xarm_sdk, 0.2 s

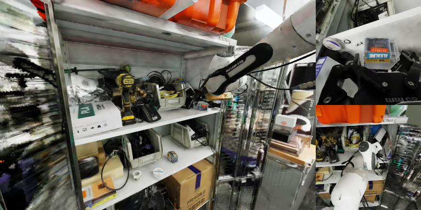R 732 -180 358, 54 -26 -80, 36 93 -6, 88. Camera 166 448 529, 86 -46 -22, -47 -88 1
arm.set_servo_cartesian([731.5, -180.5, 358.3, -175.5, 36.4, 161.7])
arm.set_gripper_position(850)

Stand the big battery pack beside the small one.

arm.set_servo_cartesian([746.4, -184.1, 352.3, -175.1, 36.6, 162.0])
